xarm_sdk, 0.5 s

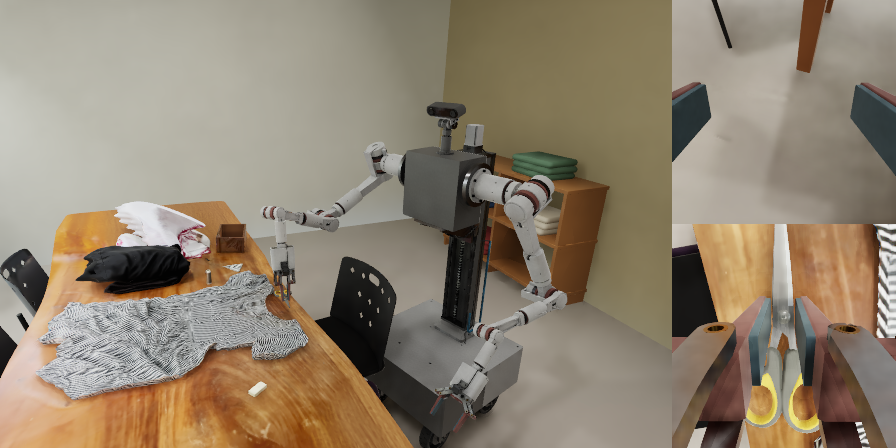R 709 -164 35, 8 20 -98, 94 -35 1, 15. L 555 477 -165, 76 1 -65, 2 -100 1, 78. Base. Camera 1444 1111 858, -57 -75 -34, -79 61 0
right.set_servo_cartesian([708.7, -163.5, 34.7, 179.6, -12.6, 69.5])
right.set_gripper_position(162)
left.set_servo_cartesian([554.5, 476.8, -165.0, 179.1, -49.7, 1.8])
left.set_gripper_position(850)
base.move(0.0, 0.0, 0.0)

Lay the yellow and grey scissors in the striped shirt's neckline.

right.set_servo_cartesian([709.0, -167.0, 16.7, 179.4, -12.0, 69.4])
right.set_gripper_position(0)
left.set_servo_cartesian([554.5, 476.8, -165.1, 179.1, -49.7, 1.7])
base.move(0.0, -0.1, 0.0)
